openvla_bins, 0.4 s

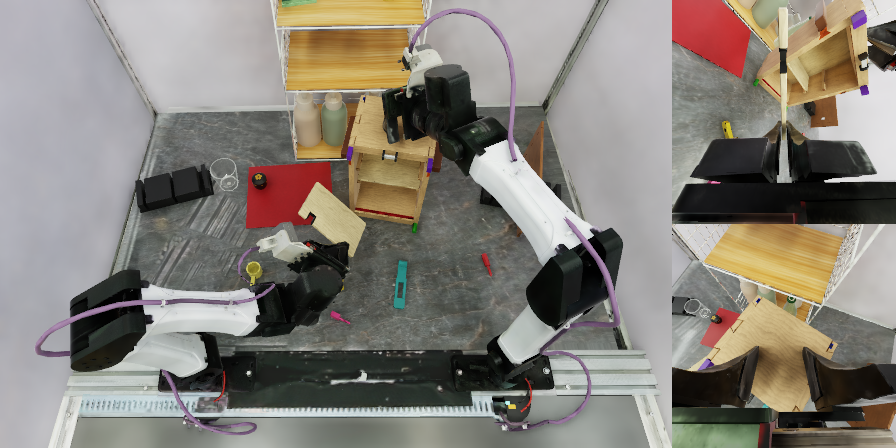R 133 -214 888, -33 -49 81, 92 -35 17, 69. L 10 46 902, 21 -70 69, 60 -46 -65, 6. Camera 955, -3 -50 -87

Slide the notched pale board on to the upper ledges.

128 128 128 128 128 128 215 161 125 127 145 135 117 0
